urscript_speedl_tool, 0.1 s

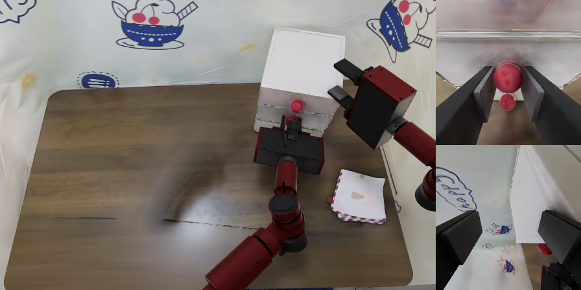R 242 561 413, -50 18 84, 9 98 -16, 66. L 162 714 390, 20 42 88, 97 0 -22, 28. Camera 831, -3 91 42, 100 3 0

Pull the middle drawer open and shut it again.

speedl(in_tool([0.000, 0.000, 0.000, 0.00, 0.00, 0.00]), a=5) # right
rq_move(37) # right
speedl(in_tool([-0.004, 0.001, 0.000, 0.00, 0.00, 0.00]), a=5) # left
rq_move(92) # left
